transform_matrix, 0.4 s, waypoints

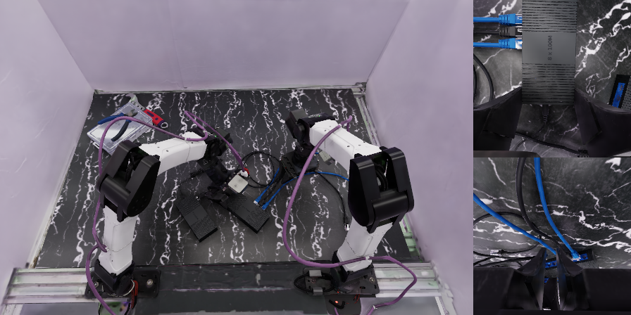R 297 -172 59, -3 5 -100, -94 -35 1, 14. L 244 -5 28, -48 -56 -67, -77 64 2, 65. Camera -117 -14 843, 53 -1 -84, -2 -100 0
right matrix: 0.350 -0.936 -0.031 0.297 -0.935 -0.352 0.048 -0.172 -0.055 0.012 -0.998 0.059; gripper: 0.014
left matrix: -0.424 -0.767 -0.482 0.244 -0.524 0.642 -0.559 -0.005 0.738 0.015 -0.674 0.028; gripper: 0.065

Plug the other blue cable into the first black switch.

right matrix: 0.205 -0.979 -0.023 0.323 -0.979 -0.205 0.006 -0.182 -0.011 0.021 -1.000 0.040
left matrix: -0.427 -0.773 -0.469 0.246 -0.547 0.634 -0.547 -0.004 0.720 0.023 -0.694 0.025; gripper: 0.040
